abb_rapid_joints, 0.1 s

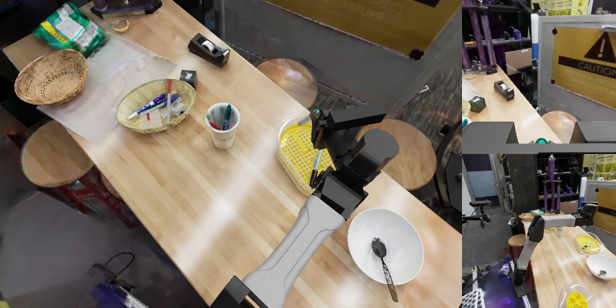R joints -12 116 110 -4 -53 -9, 573 16 220, 74 66 -11, 67 -74 1, 16. Camera 157 0 786, 37 22 -90, 51 -86 0
MoveAbsJ [-11.6,116.1,110.2,-4.3,-52.9,-9.0], vmax, fine, tool0;
g_MoveTo 16.3;

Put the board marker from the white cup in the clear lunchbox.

MoveAbsJ [-13.5,119.4,104.7,9.0,-53.1,-4.9], vmax, fine, tool0;
g_MoveTo 12.9;
